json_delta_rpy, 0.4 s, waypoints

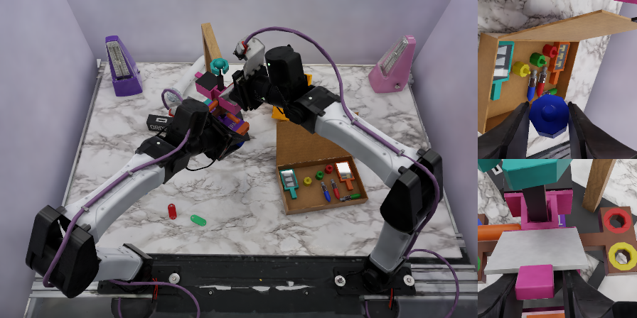R 402 59 272, 61 69 -39, 75 -67 0, 22. L 300 55 205, 63 -53 -57, 32 -49 81, 23. Camera -175 60 936, 50 -1 -87, 0 -100 1

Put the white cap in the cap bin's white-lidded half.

{"right": {"position": {"x": -0.2, "y": 0.3, "z": -12.3}, "rotation": {"roll": -0.1, "pitch": -0.3, "yaw": 0.4}, "grip": 0.12}, "left": {"position": {"x": -0.1, "y": 0.0, "z": -0.1}, "rotation": {"roll": 0.0, "pitch": 0.1, "yaw": 0.0}, "grip": 0.12}}
